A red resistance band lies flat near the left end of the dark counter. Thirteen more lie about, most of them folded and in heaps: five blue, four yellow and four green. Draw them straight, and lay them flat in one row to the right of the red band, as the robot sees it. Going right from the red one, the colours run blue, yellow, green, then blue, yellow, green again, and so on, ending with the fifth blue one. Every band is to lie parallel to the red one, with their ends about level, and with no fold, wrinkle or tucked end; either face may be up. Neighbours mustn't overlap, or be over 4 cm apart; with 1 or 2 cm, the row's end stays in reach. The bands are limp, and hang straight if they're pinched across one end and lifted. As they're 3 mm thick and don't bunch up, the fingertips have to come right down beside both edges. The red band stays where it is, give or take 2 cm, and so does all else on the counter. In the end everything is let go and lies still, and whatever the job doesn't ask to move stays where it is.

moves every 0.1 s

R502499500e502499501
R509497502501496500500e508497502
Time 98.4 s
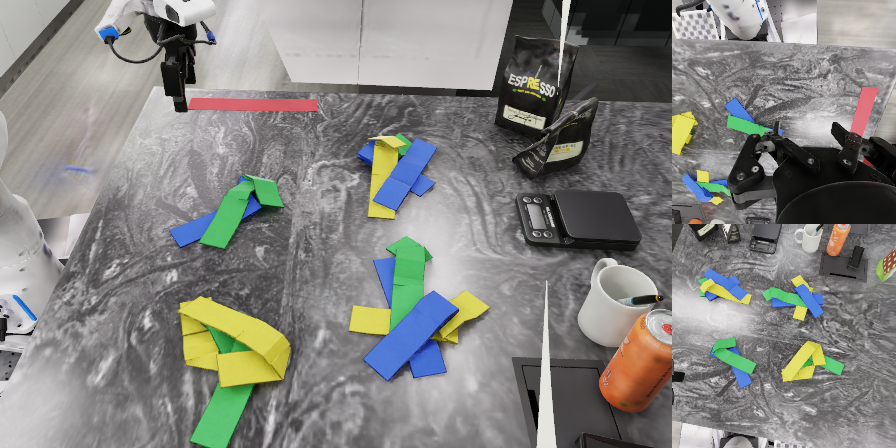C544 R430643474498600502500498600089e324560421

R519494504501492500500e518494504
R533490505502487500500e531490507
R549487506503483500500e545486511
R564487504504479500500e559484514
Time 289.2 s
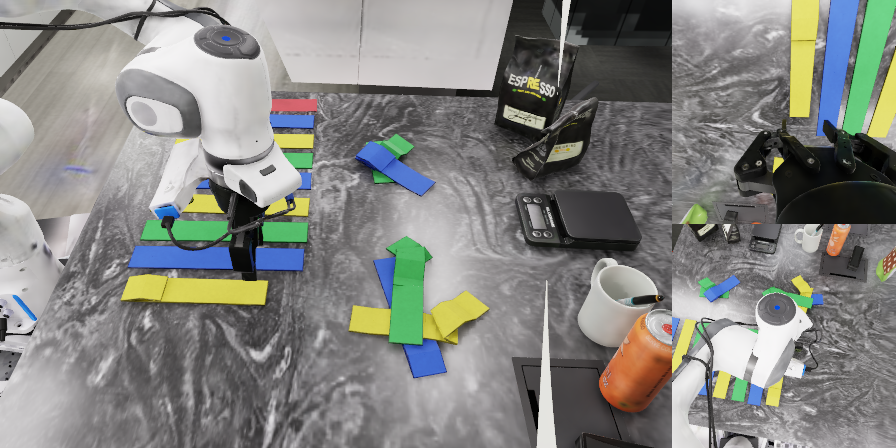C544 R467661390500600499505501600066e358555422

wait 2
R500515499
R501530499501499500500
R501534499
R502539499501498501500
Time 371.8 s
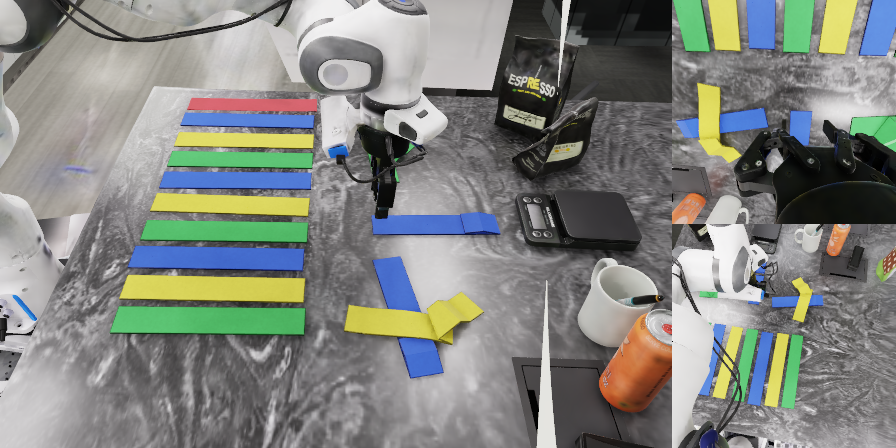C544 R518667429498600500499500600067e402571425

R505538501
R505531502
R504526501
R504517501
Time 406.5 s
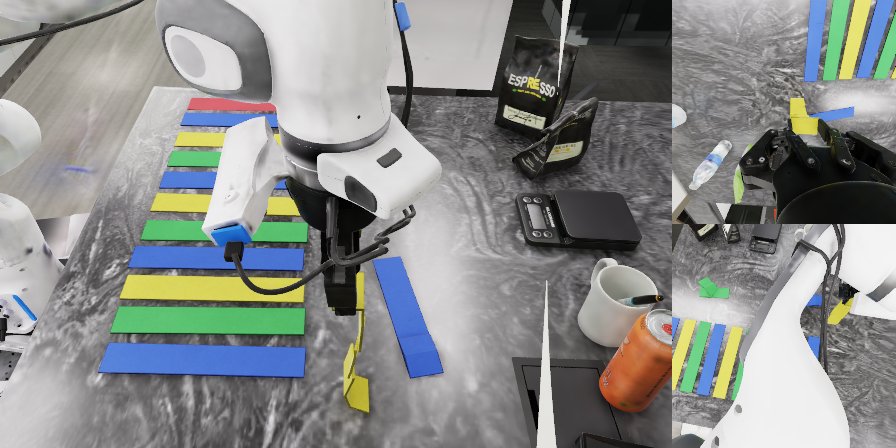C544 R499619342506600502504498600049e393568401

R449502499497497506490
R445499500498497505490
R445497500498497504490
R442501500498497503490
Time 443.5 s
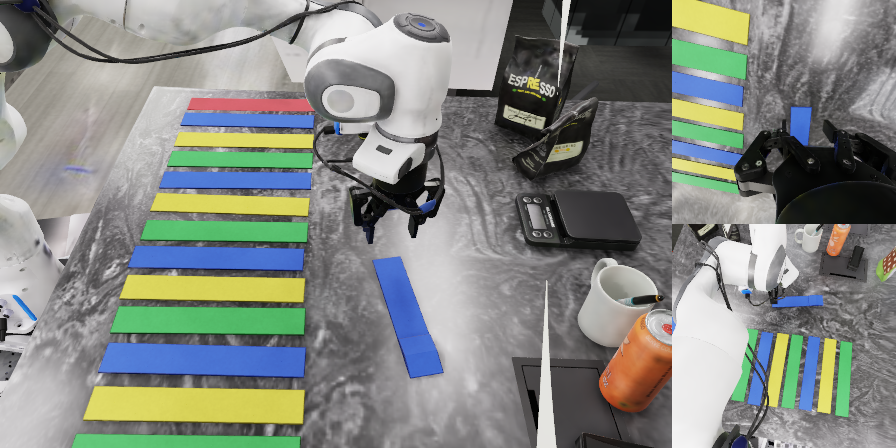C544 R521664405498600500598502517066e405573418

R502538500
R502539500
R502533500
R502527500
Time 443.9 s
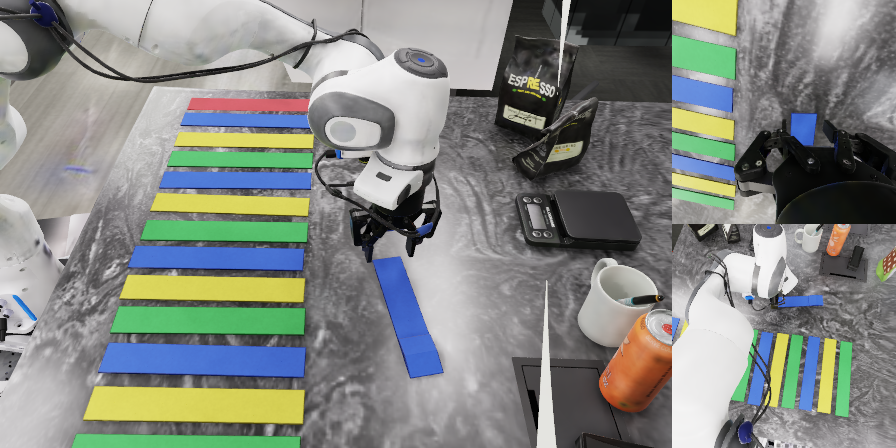C544 R521675406497600500598503517066e408575417

R502518500
R501512500
R501507500
R501505500
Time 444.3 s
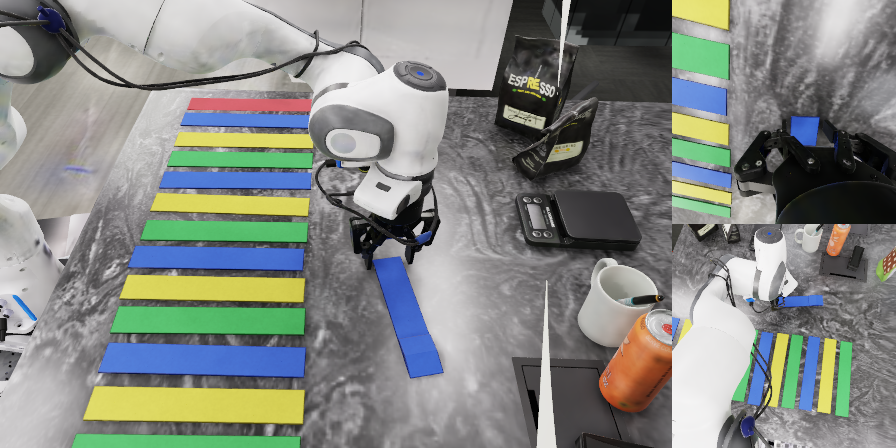C544 R521678406497600500598503517066e409576417

R501504500
R501504500
R501503500
R501503500
R500503500
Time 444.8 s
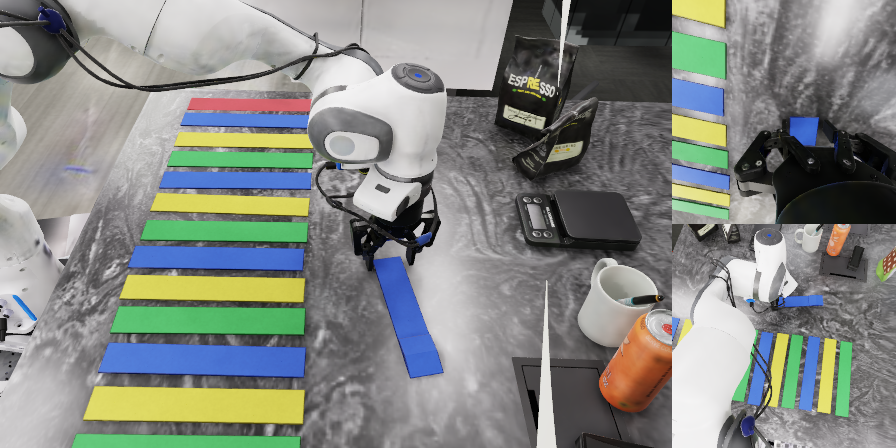C544 R521679405499600500598501517066e409576417

hold
hold
R498499500
R497499500500499500460
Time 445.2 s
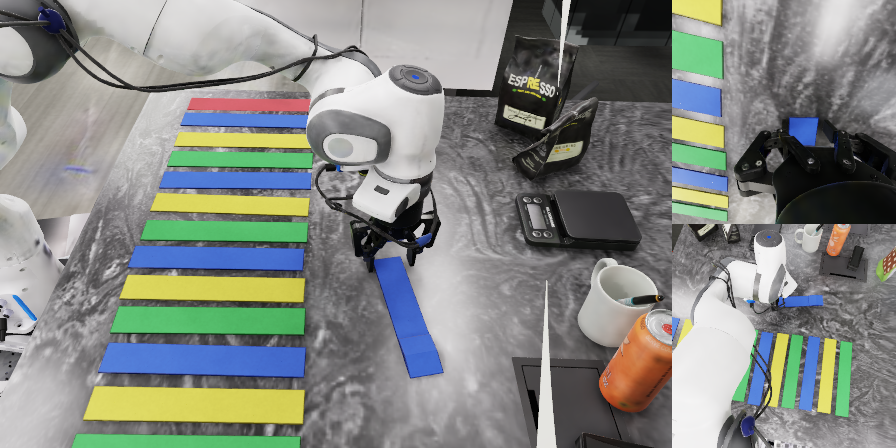C544 R522680405500600500599500517065e408576417

R497499500500499500460
R497499500500499500460
R497501500500499501460
R498501500500499501460
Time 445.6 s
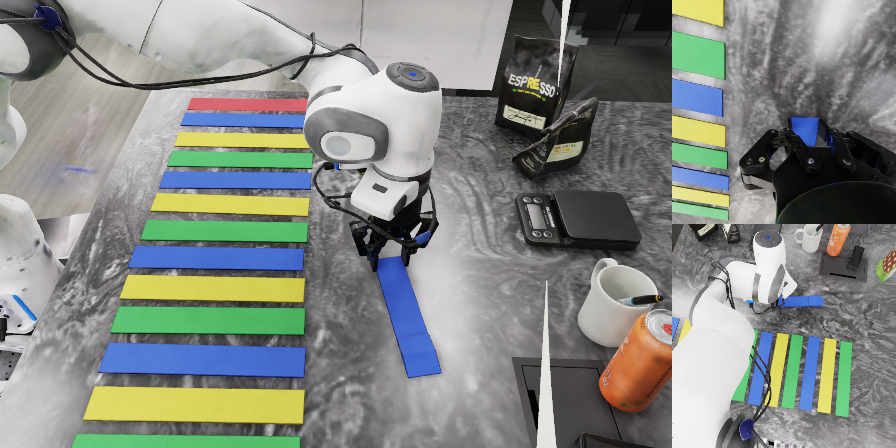C544 R521679406500600500598500517049e408575417

R499501500500499501460
R499496500500499501460
R499492500
R499481500
R499471500
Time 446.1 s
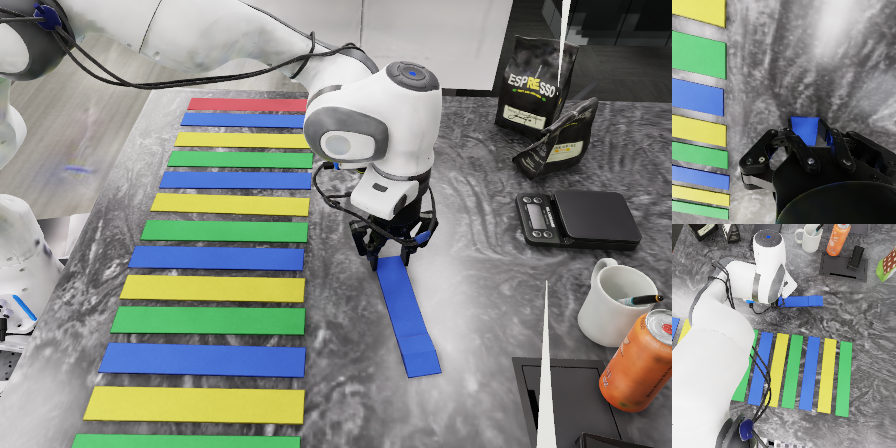C544 R521678406500600500598500518049e407575417

R500455492
R501443484
R503434475500493500490
R504430470500487500490
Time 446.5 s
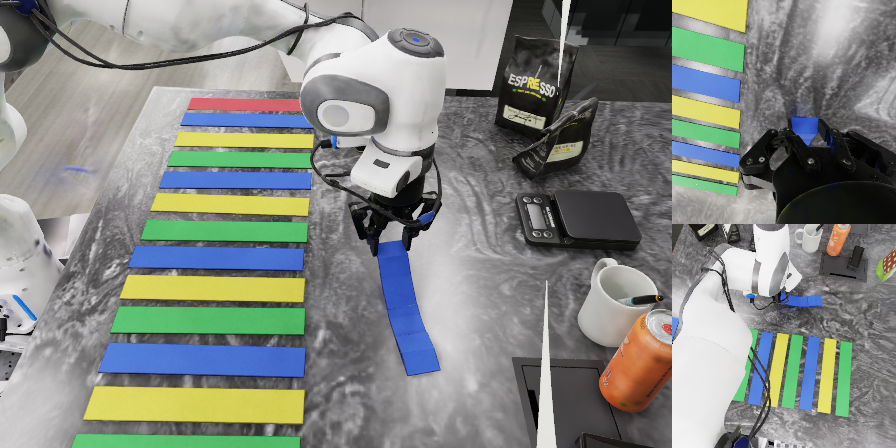C544 R520664402500600500598500521049e404572417

R505429466501482500490
R506430465500480501490
R507431465500478498490
R508431465500478496490
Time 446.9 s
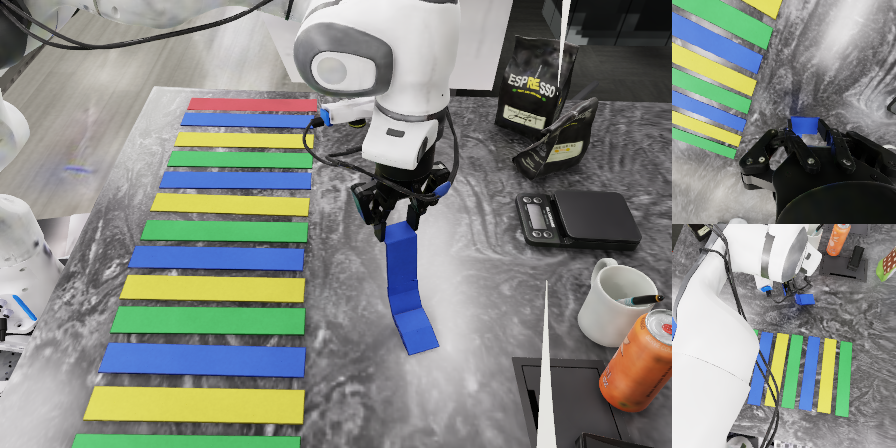C544 R521644391502600499592499540049e402571414

R508431465500478494490
R506430465500478493490
R505432465499477493490
R503435464499477492490
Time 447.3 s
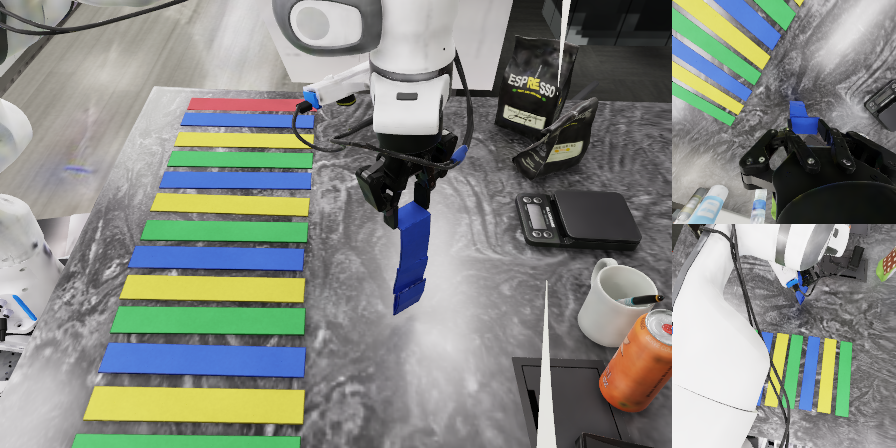C544 R521625380509600498580494560049e400570411

R501441462499477492490
R499445460499478492490
R497452458498478492490
R495456457497478492490
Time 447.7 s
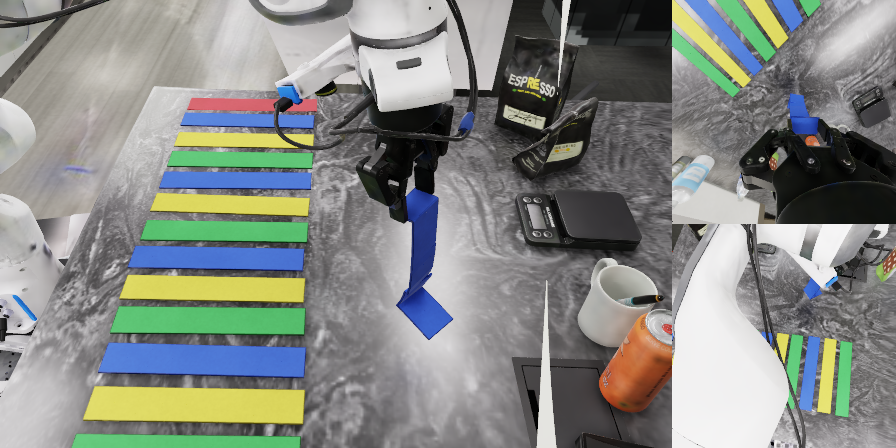C544 R520610367518598499564490576049e398569408

R494463461497477493490
R494467466496477493490
R496474475496477494490
R498478481496478495490
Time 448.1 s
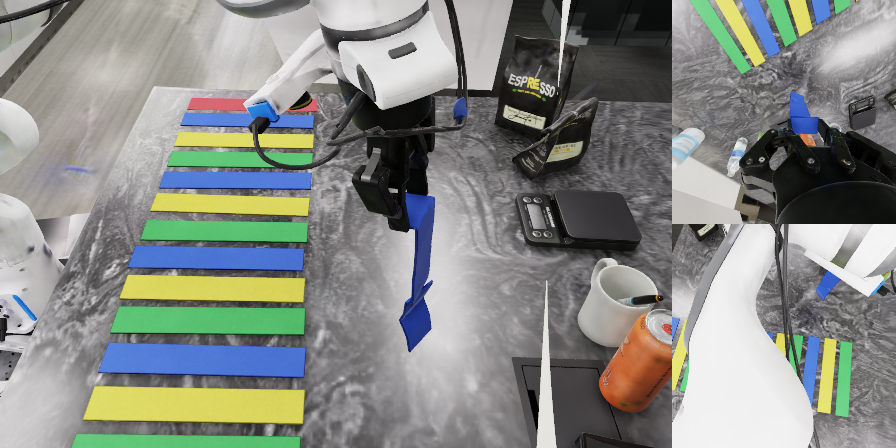C544 R517603357524597499544490589049e395568405

R501484490497484496490
R503488495498491497490
R505491498499495498490
R505491499500498498490
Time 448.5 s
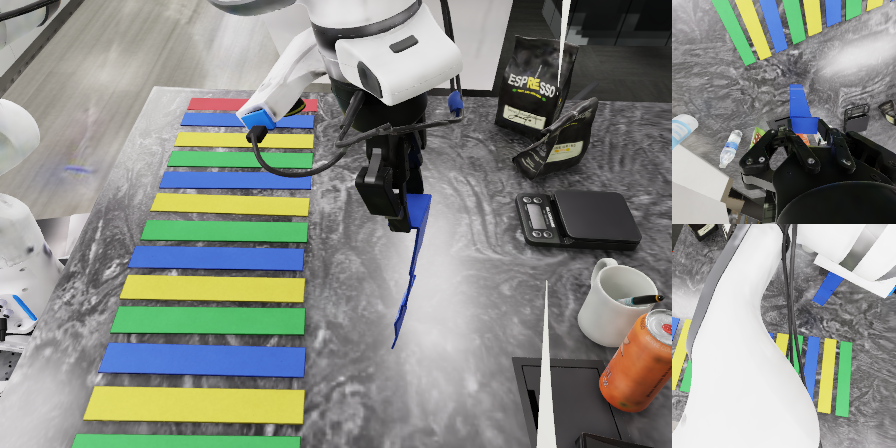C544 R516601355525597499535492593049e395568404

R505491498
R504491497
R504493497
R503496497
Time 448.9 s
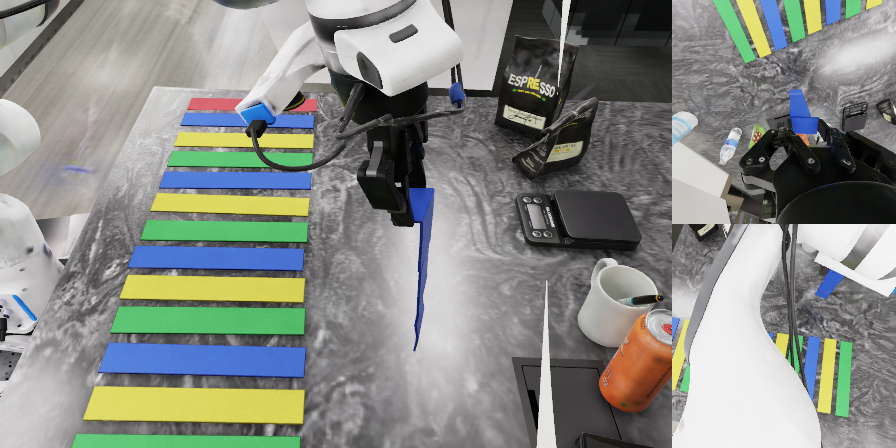C544 R517599355527596499534491594049e394568404

R503500498
R502502499
R501503500
hold
